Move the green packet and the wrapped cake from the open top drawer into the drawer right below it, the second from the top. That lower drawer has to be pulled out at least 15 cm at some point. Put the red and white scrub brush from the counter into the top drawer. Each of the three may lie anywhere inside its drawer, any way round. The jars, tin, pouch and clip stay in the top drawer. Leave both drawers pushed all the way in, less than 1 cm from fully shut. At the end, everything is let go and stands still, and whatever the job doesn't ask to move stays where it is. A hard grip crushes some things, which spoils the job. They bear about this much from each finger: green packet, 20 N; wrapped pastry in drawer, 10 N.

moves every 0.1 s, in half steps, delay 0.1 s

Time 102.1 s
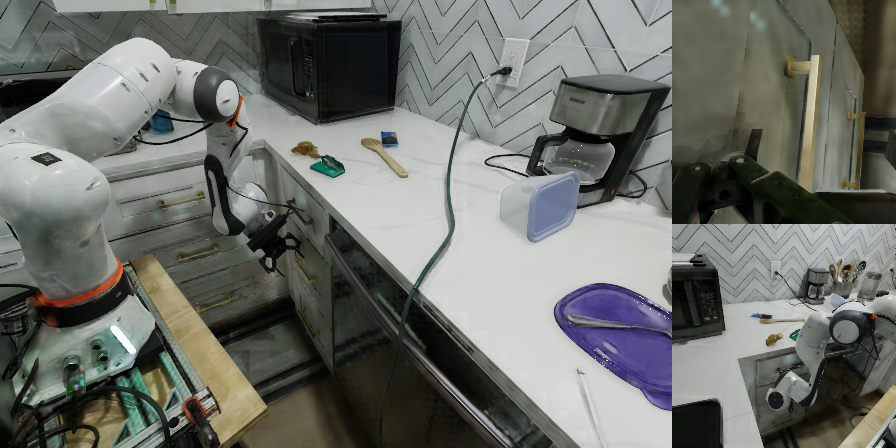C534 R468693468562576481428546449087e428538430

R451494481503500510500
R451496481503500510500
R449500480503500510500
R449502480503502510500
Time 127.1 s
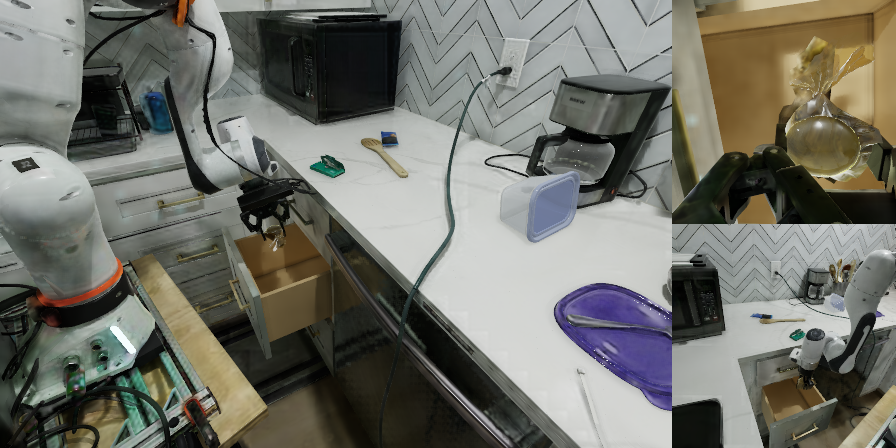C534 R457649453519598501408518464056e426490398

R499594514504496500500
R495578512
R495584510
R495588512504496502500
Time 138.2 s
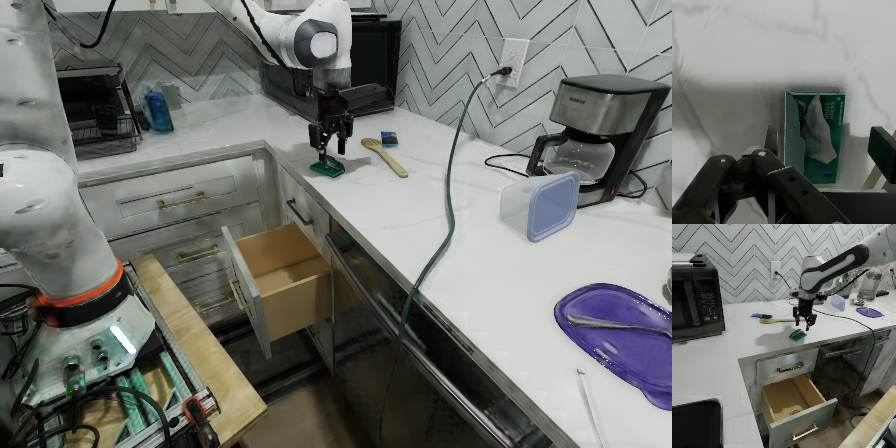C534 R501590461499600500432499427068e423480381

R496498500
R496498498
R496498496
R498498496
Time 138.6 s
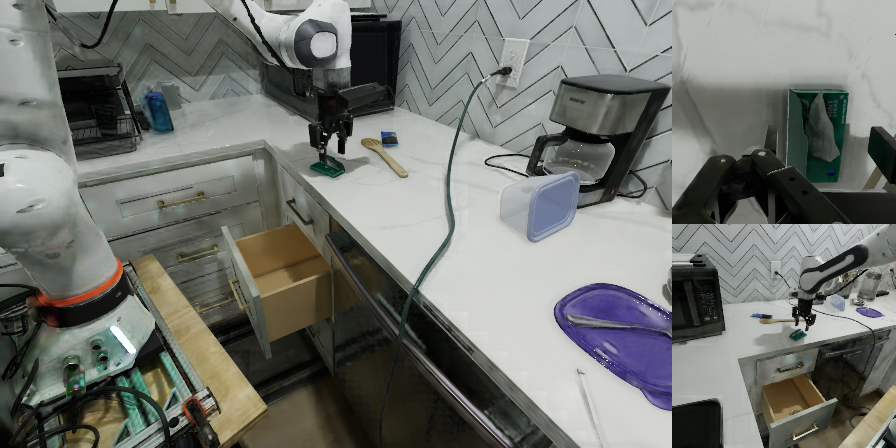C534 R501590461499600500432499426068e423480381

R498498496
R496498496
R496498496
R496498496
R492504499500504500500
R488510501500506500500
R490536501
R492558499
R496564500
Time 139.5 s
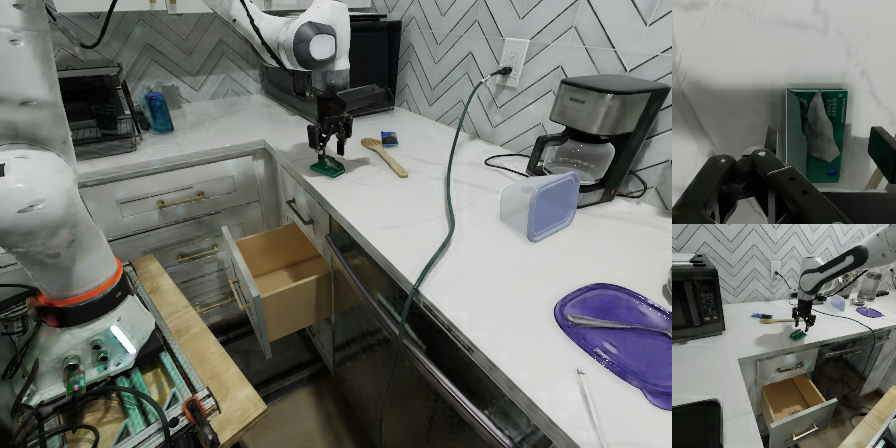C534 R500591461499600500431499428068e423480381

R498564500
R502548502
R502532502
R502520502
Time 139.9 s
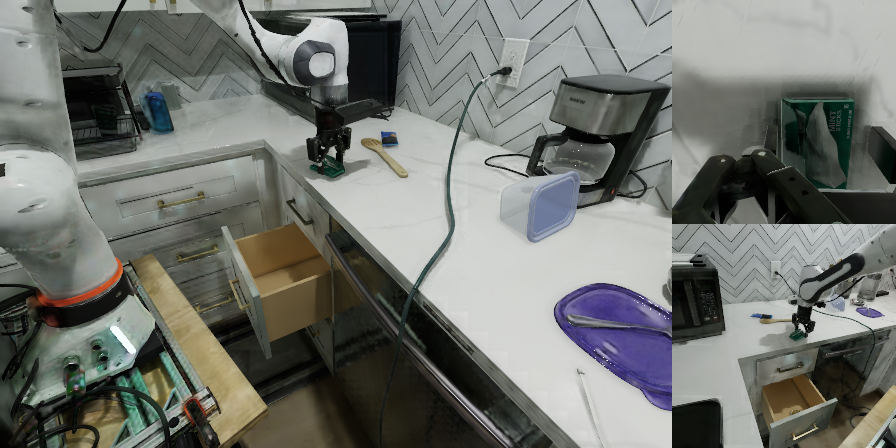C534 R499599461499600500431499428068e425481383

R502514502
R502510502
R502510502
R502510502
R502510502
R502508502500500500481
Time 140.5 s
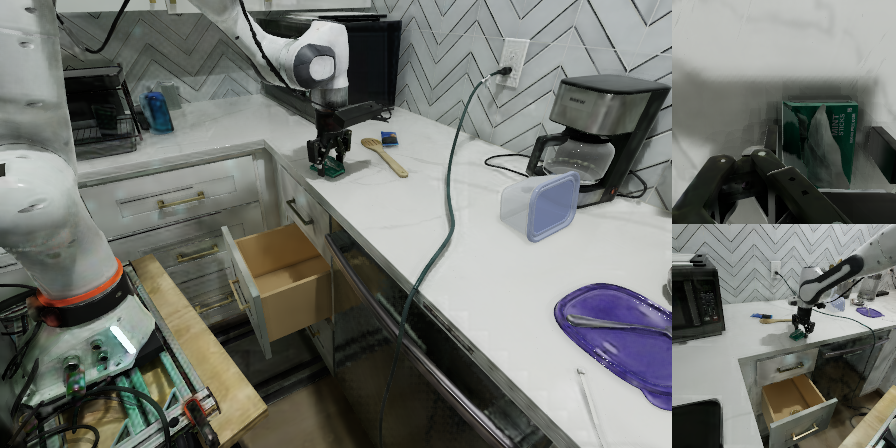C534 R500600461499600500430499428068e425482383

R500506502500500500481
R500504502500500500484
R498502500498500500494
R494500496
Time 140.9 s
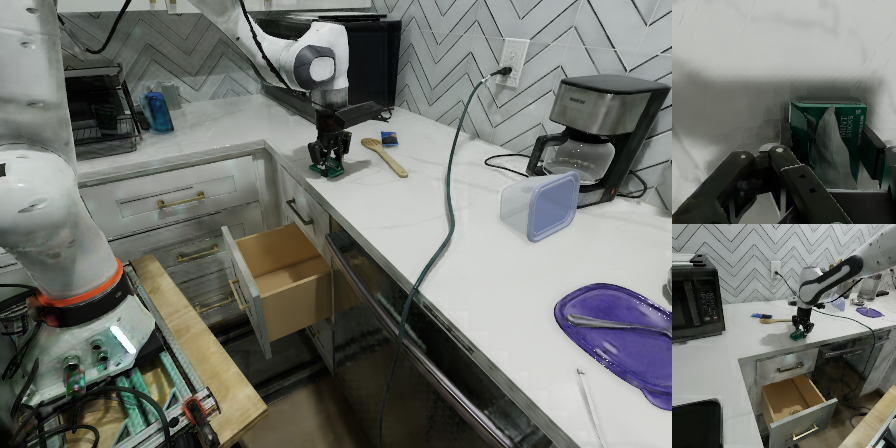C534 R500600461500600500430500428050e426482383

R496500496
R496500496
R496500496
R496500496
R496500496
R496500496
R496488496
R496478496
R494450496
R494424496
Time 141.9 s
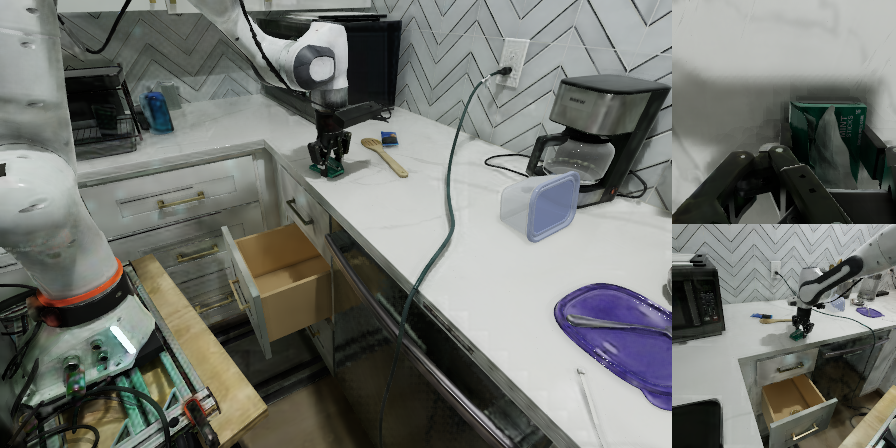C534 R500600461500600500430500428050e425481383

R496428496
R496442500
R494466500
R494482502
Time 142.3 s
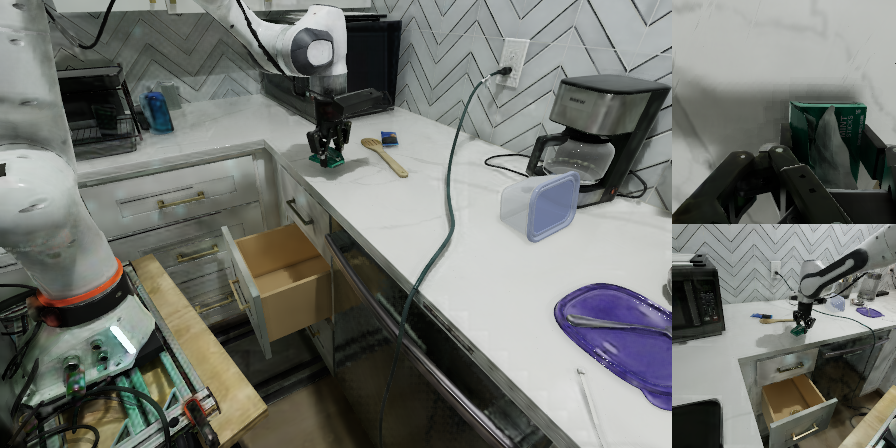C534 R500593461501600499430501428050e423480381

R496488502
R496488502
R496488504
R498490504
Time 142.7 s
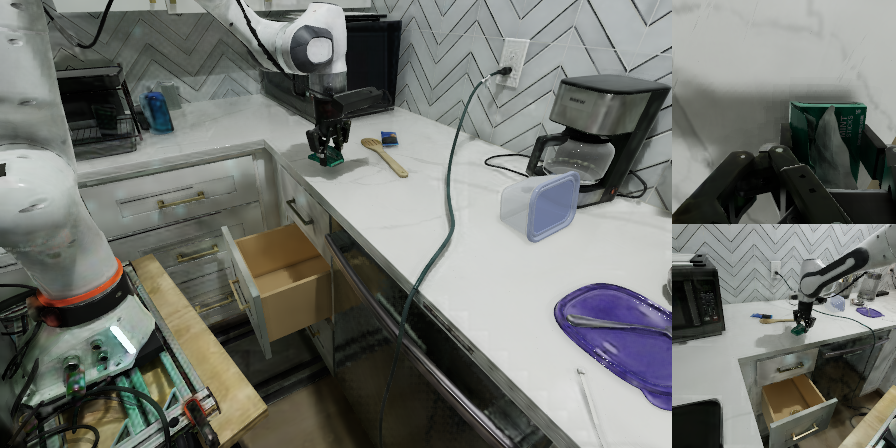C534 R500592460501600499430500428050e422480381

R498492504
R498496502
hold
hold
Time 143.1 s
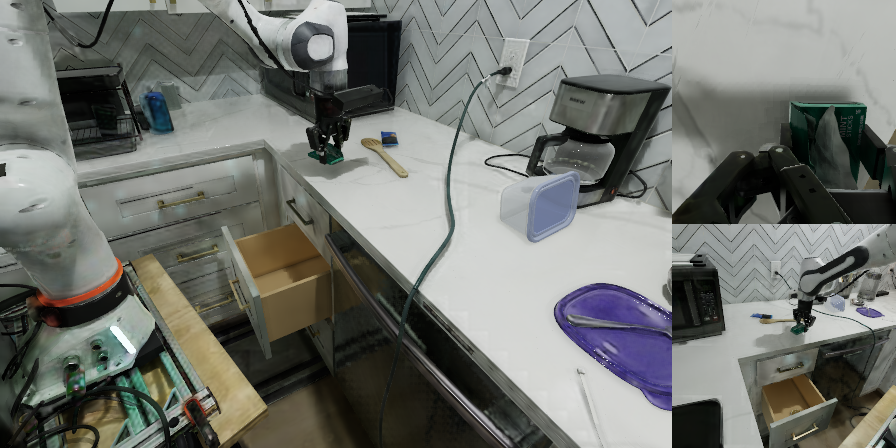C534 R500591461500600499430499429050e422479381

hold
hold
R470494500500506498500
R442486500500512496500
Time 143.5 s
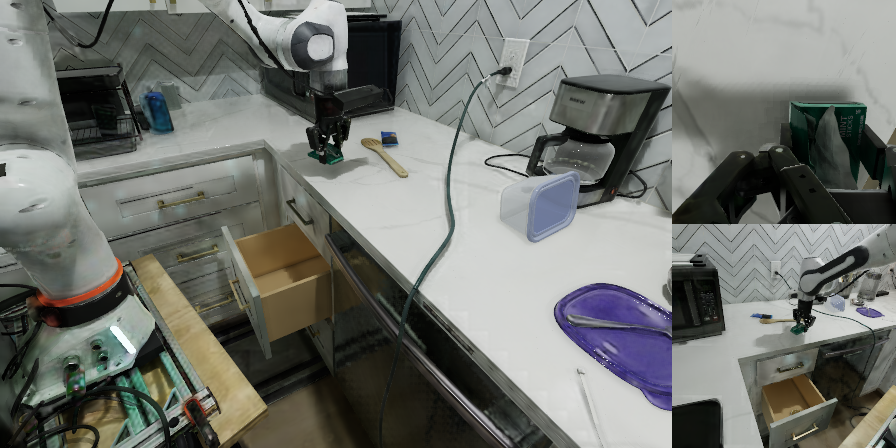C534 R499591461500600499430499428050e422479381

R414480500498518494500
R424482497498516494500
R418494494499518492500
R416508490499520490500
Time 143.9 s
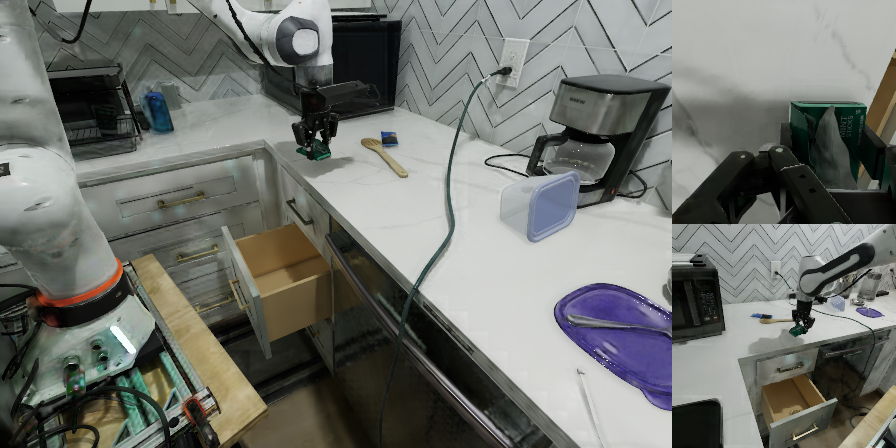C534 R490588463500600499427499432050e416477379

R408520490499524490500
R428520493501520488500
R430526495501520486500
R432532495501522484500
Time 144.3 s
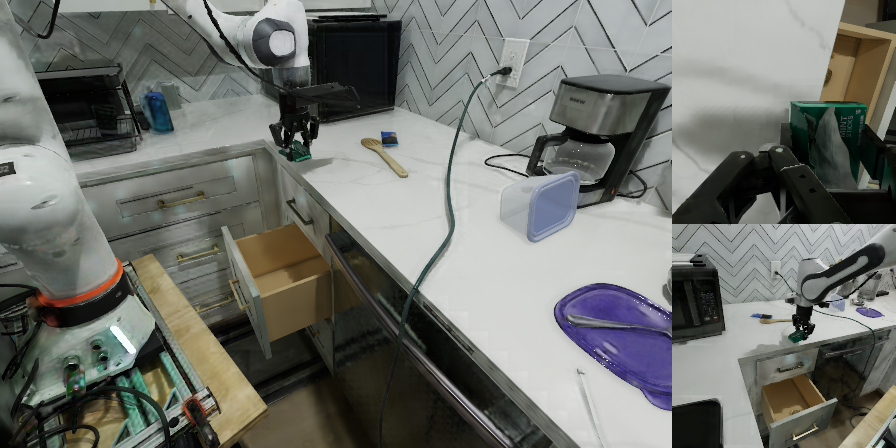C534 R477590462501600497421499438050e410475377

R426540495499524484500
R440534496499520484500
R446544500501520484500
R450554503501522484500
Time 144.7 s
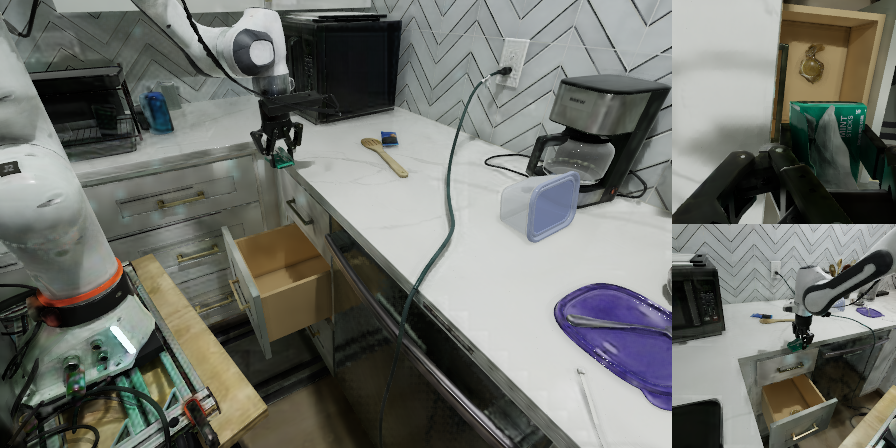C534 R466595462504600495416501446050e406474376

R447566506501526484500
R459556507503520486500
R465566514503520486500
R473578518503522486500
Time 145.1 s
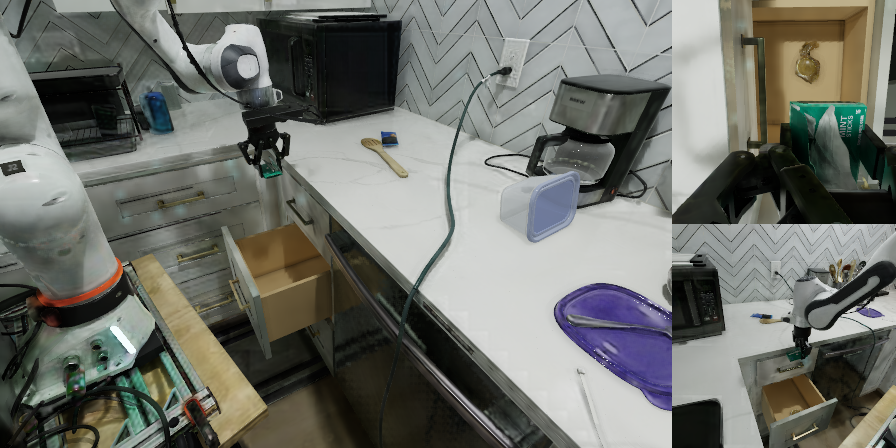C534 R458602462508599494410505456050e405474377

R470592522503524486500
R474580522505520490500
R476586524505520492500
R478588527505520490500
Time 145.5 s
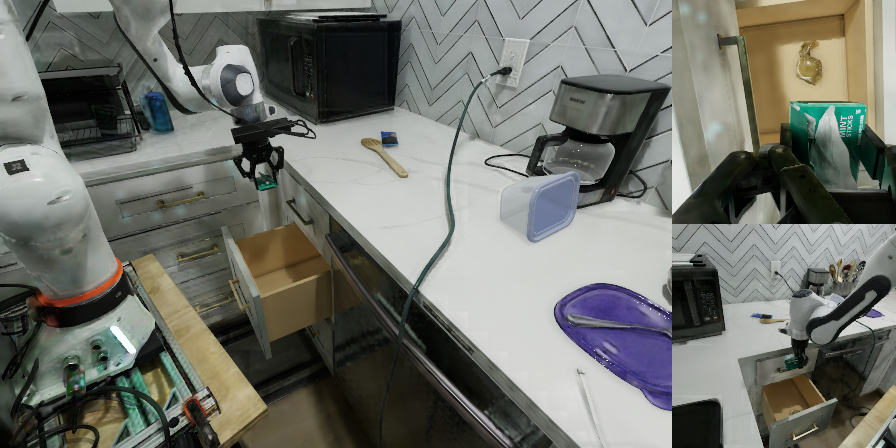C534 R453612463512599492407509465050e409476381

R478596529505522490500
R482582527505516492500
R484586529505516492500
R488590533507518492500
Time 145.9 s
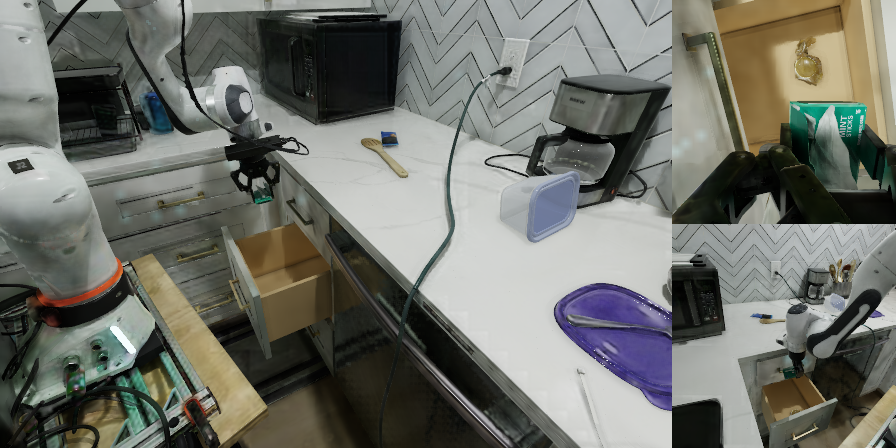C534 R450624464515598491404512474050e414480388

R488600535507520492500
R488586533506516494500
R488590533504514494500
R490594533506512494500
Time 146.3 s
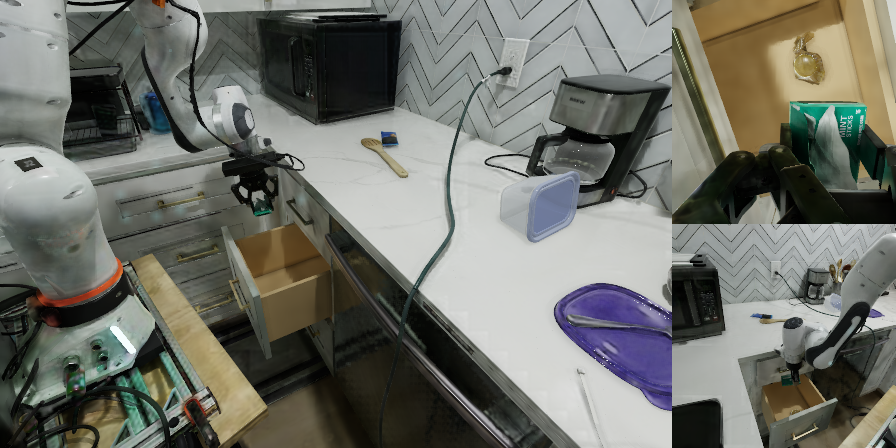C534 R448635466516598489403515483050e418485396

R490602535507512492500
R490588529506510494500
R490594527504506496500
R494598526506502498500
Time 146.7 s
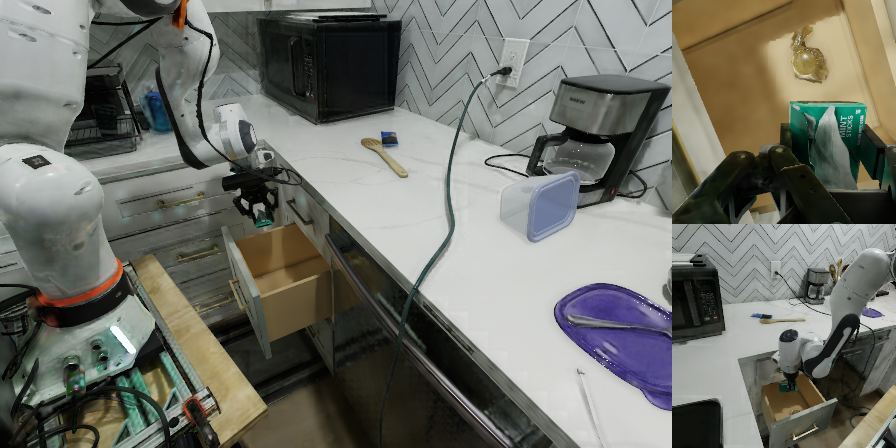C534 R447647468518598489402517488050e421492405

R494606524
R494592522
R493596520
R493600522
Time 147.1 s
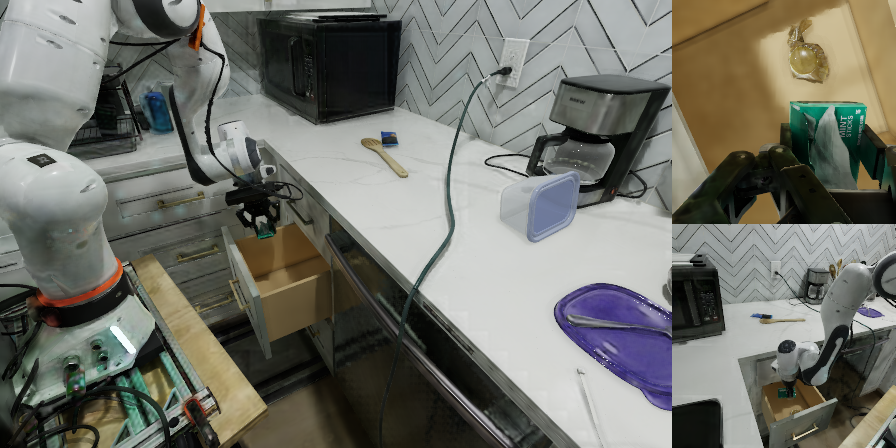C534 R448659469518598489402517489050e423500412

R493608522504498500500
R491592519
R491596519506494504500
R494600522508490507500
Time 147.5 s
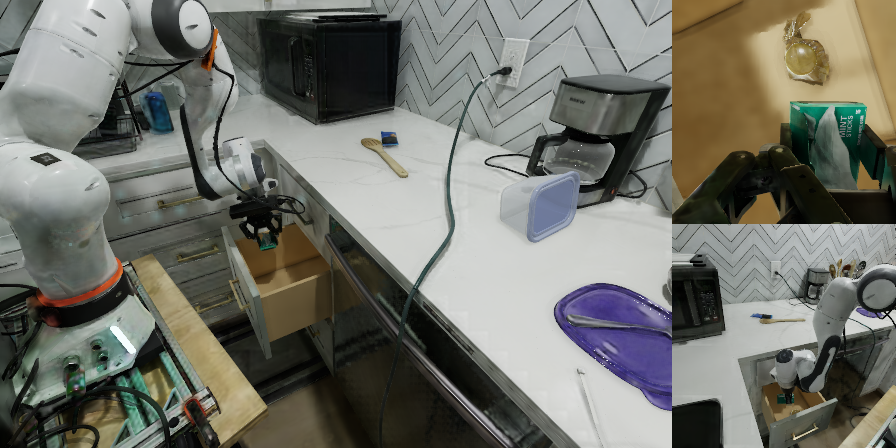C534 R448670469518598488402517489050e424509419

R494604522508488507500
R497612520507484511500
R496616522509482513500
R497608520509482513500
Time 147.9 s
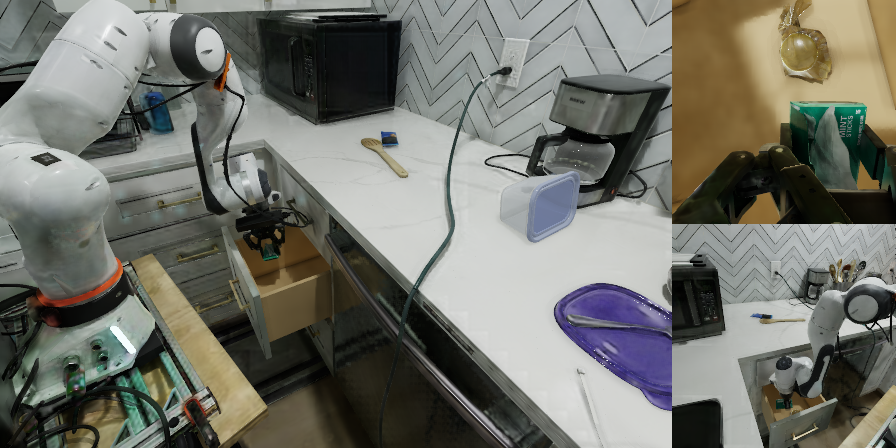C534 R448683471516598490402514485050e427519423

R495610518511480515500
R491612517513478519500
R487592517511482517500
R483592517513482517500
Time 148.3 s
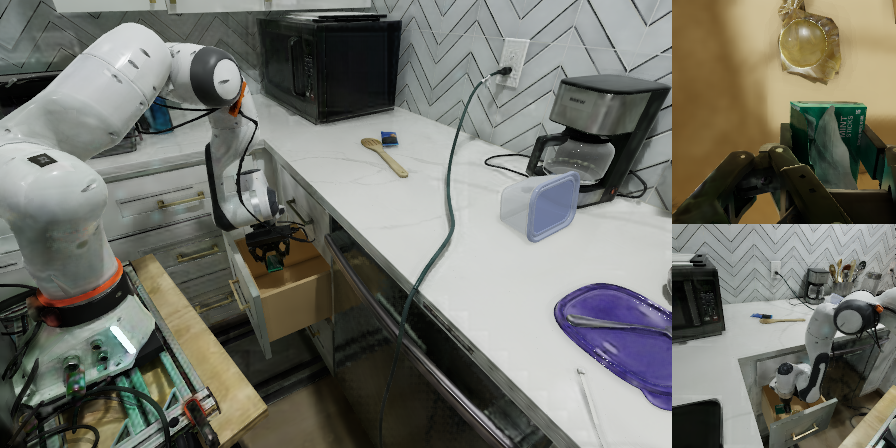C534 R450696471511599493403509477050e433531425

R479586517515484517500
R477576516515486515500
R475570514513488515500
R475562514511490513500
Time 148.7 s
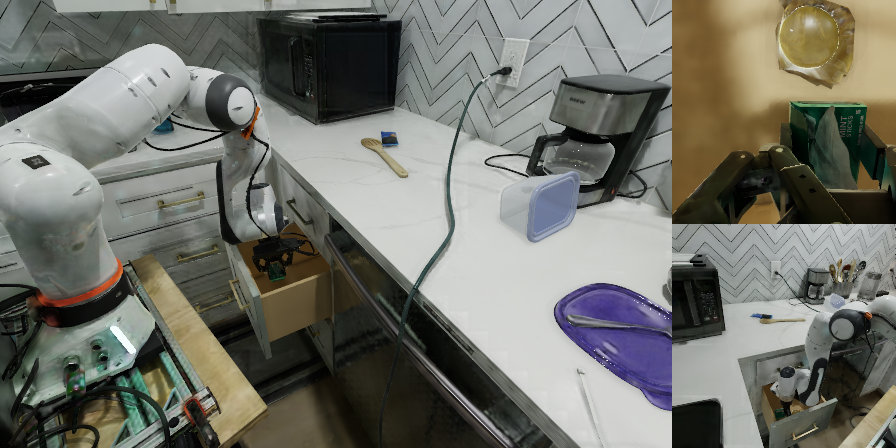C534 R450706471506600496404504471050e438541425

R475554516509492511500
R477544516509494509500
R477538516509494509500
R477534514509494509500
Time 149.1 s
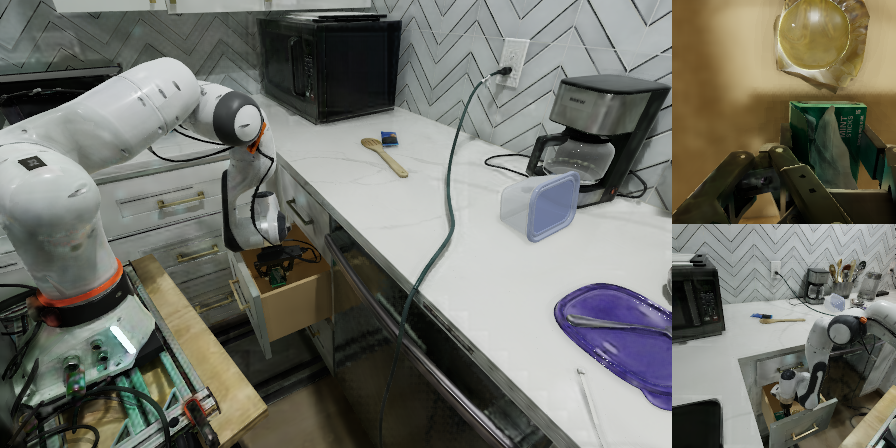C534 R450712472503600498405502468050e441548424

R477532512509496509500
R477532510509496509500
R477534510507496509500
R475530510508496507500
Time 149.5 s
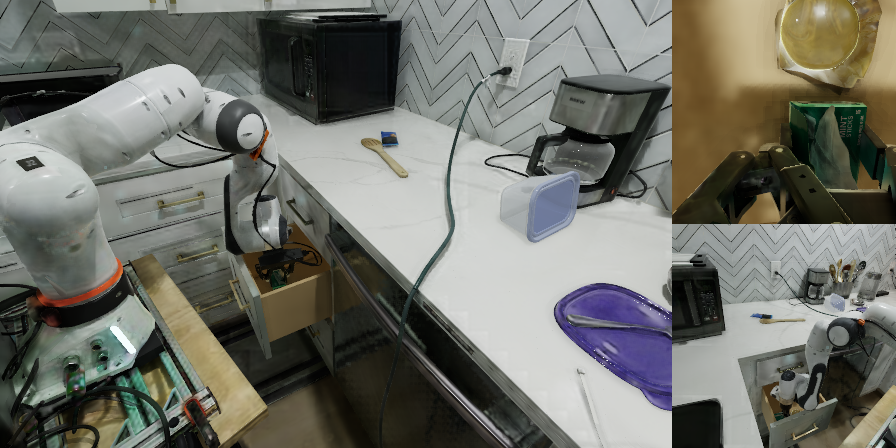C534 R450715472501600499406501467050e442551423

R475524510508496507500
R475518508508498507500
R475514508508498507500
R477512508508498507500
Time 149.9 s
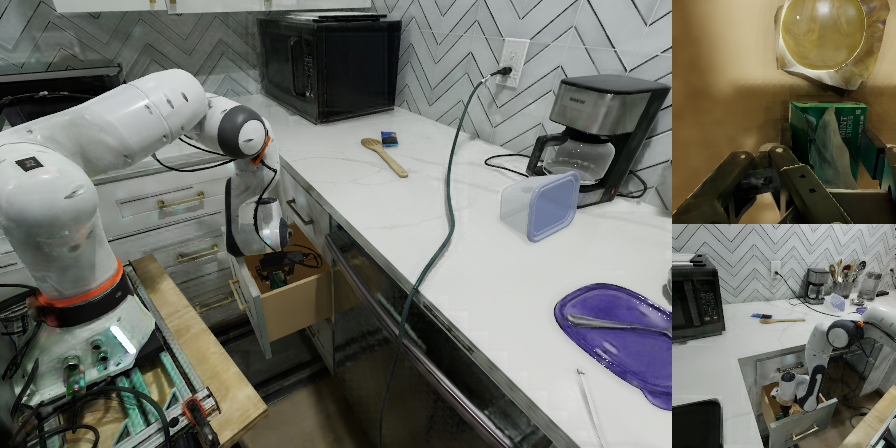C534 R450717472501600499406500467050e442553423

R477512508508498505500
R479510507506498504500
R486508503
R494504504
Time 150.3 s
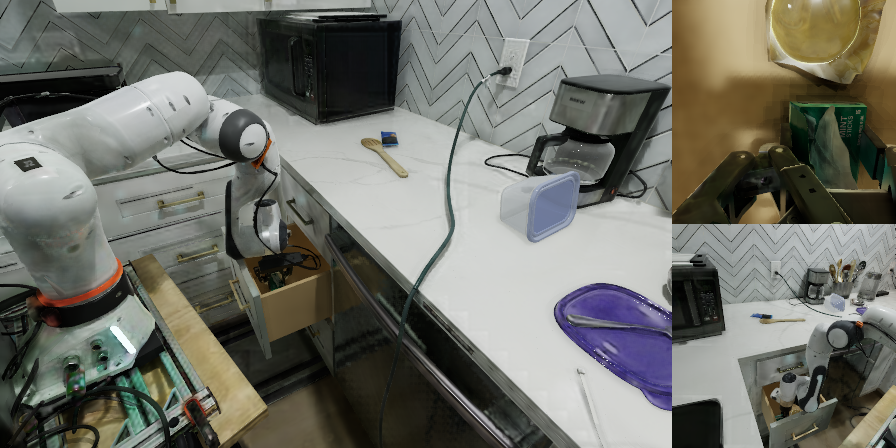C534 R447718473499600501406499465050e443555422

hold
hold
hold
hold
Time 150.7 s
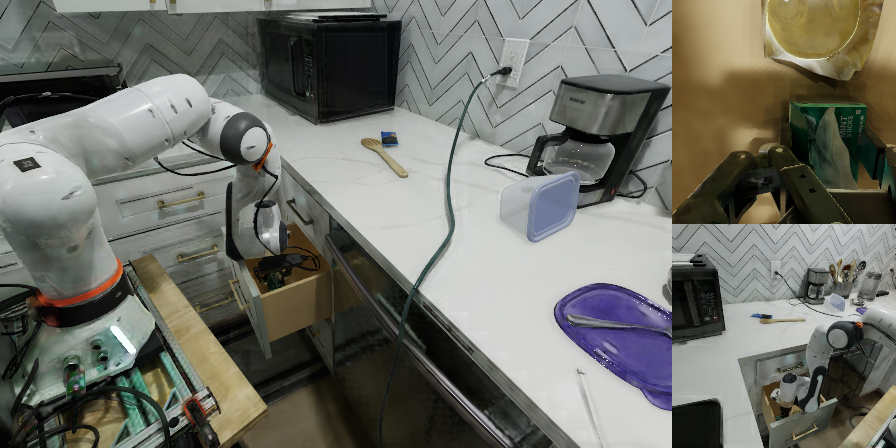C534 R447719474498600502406499465050e444556422

hold
hold
R498498498500500500513
R498498498500500500513
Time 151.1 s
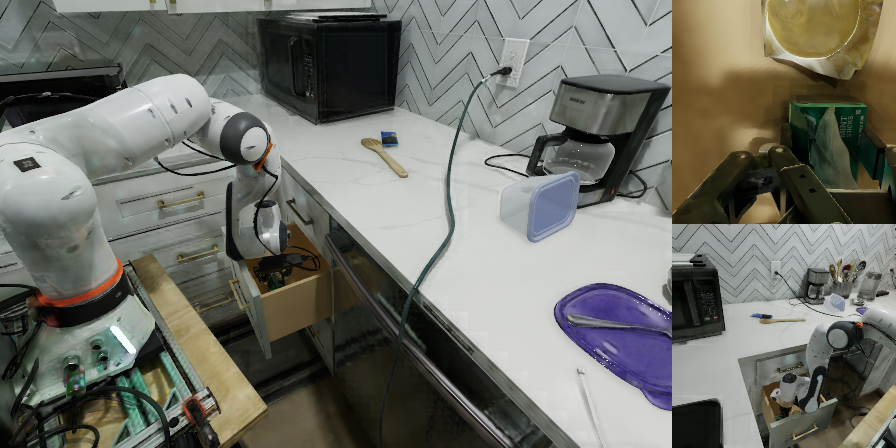C534 R447719474498600502406499465051e444556422

R498498498500500500511
hold
hold
hold
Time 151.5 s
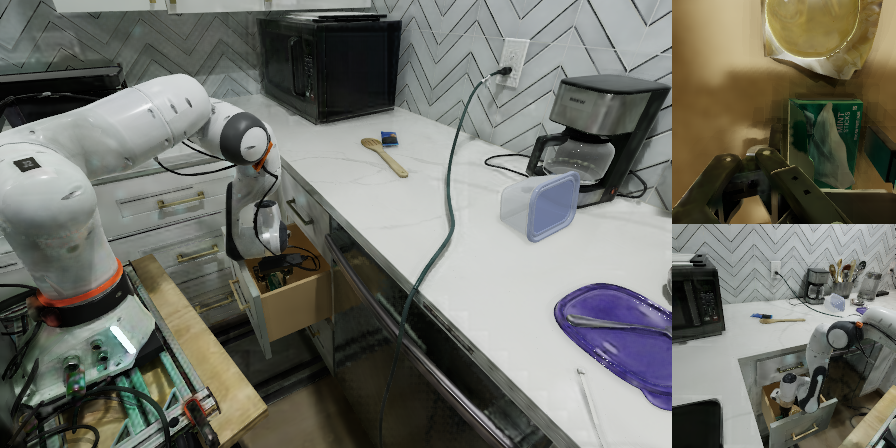C534 R447719474498600502406499466063e444556422

hold
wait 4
R502472498498502496500
R504446498496504494500
R506416496493510487500
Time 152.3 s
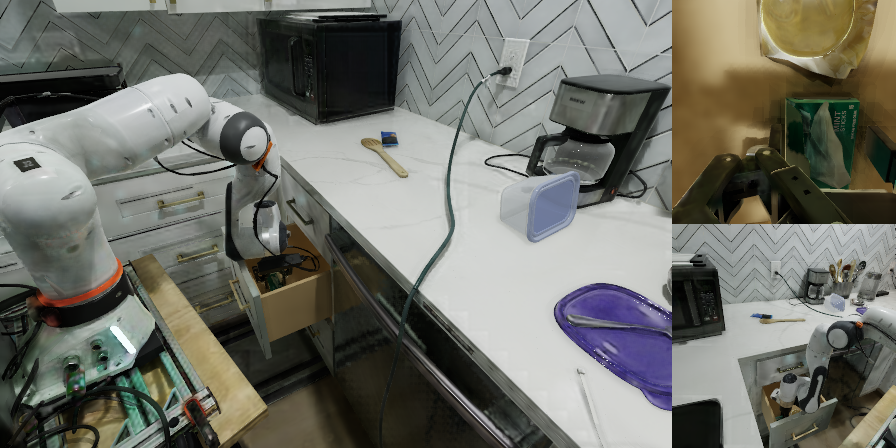C534 R446718474498600503406499466063e443554422

R508394497489514483500
R509376493487518479500
R505366486484520477500
R502356476484524477500
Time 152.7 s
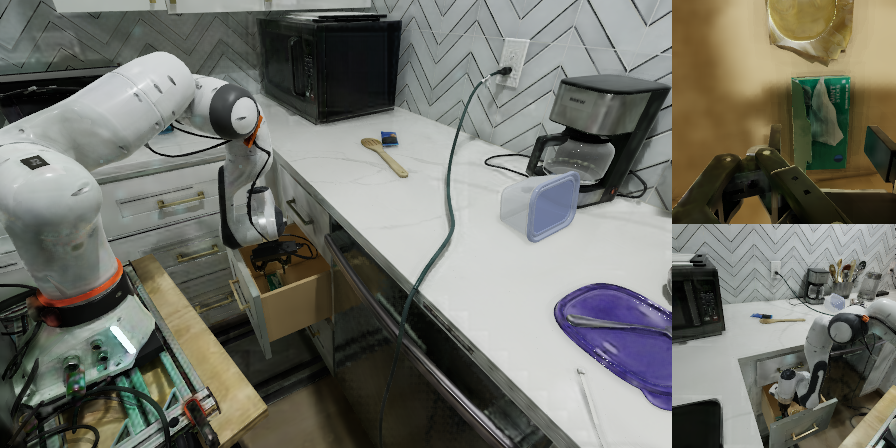C534 R447706476505600501404505472063e437542425

R498350470483528479500
R491344463491532483500
R487342459497536488500
R481350457506542496500
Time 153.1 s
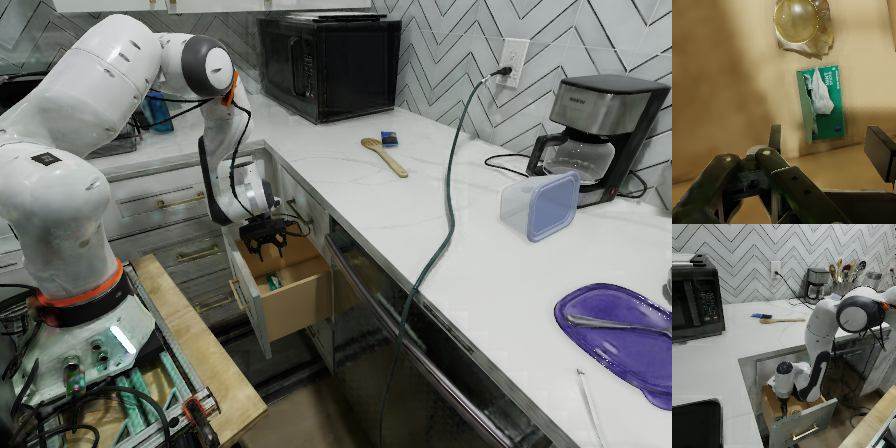C534 R446686476514599497402513484063e428524425

R477360456514544505500
R473374458521546509500
R469384462525546512500
R463400461525548514500
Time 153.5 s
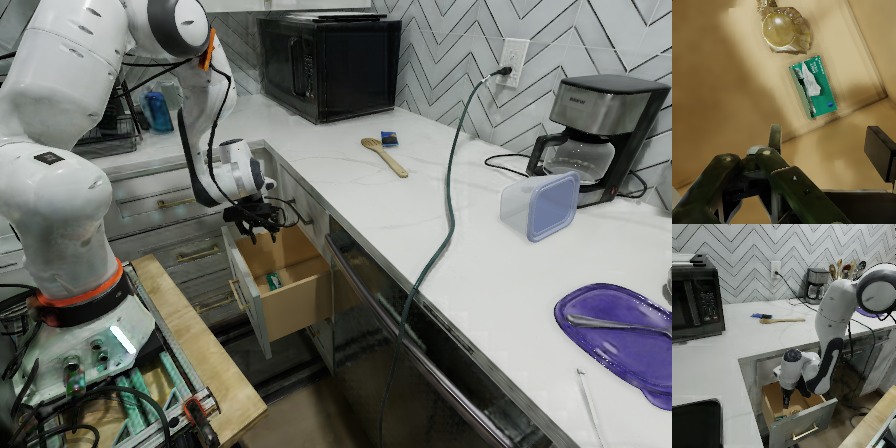C534 R443667473513599503401512507063e422507418

R456412463525550514500
R448432462521550513460
R443446460517552513460
R431464457513554511460
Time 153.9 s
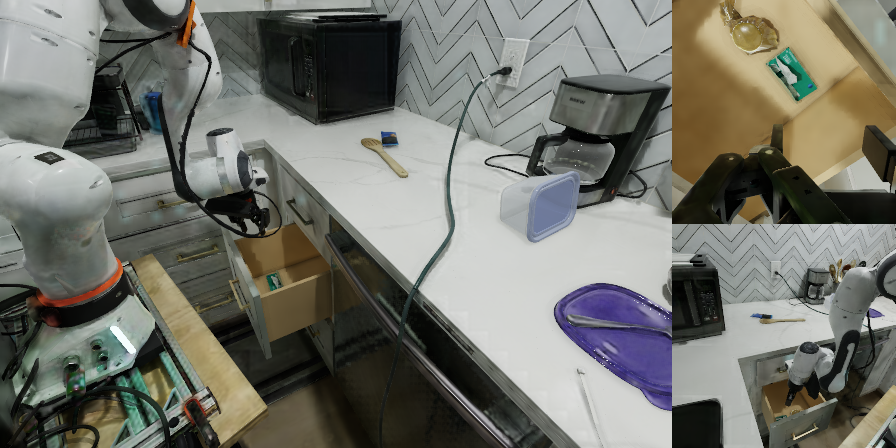C534 R436656468507599514405502532056e418497411

R423474457511554511460
R417484454509548509460
R417492454510544507467
R425496455508540503476
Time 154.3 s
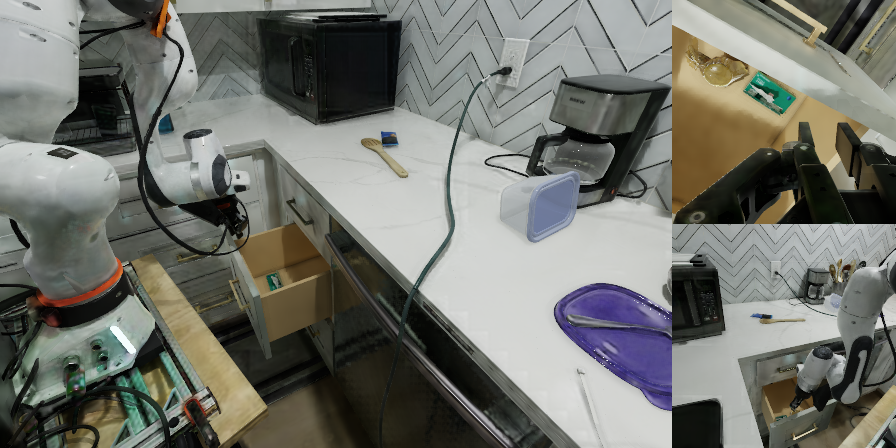C534 R423653462505598519417493555019e409493411

R442522462508540501486
R458548471508540501495
R479558481506532498500
R508580495504528496500
